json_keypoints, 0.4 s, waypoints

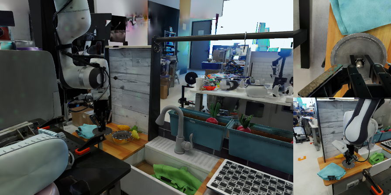R 530 123 64, -2 1 -100, 99 17 -2, 17. Camera 23 -598 459, 74 62 -26, 64 -77 0
{"arm": {"points": [532.4, 121.6, 184.4, 511.2, 119.5, 64.9, 548.1, 125.7, 64.1]}}

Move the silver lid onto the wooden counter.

{"arm": {"points": [523.5, 135.7, 160.1, 512.8, 134.1, 40.1, 533.0, 137.3, 40.0]}}
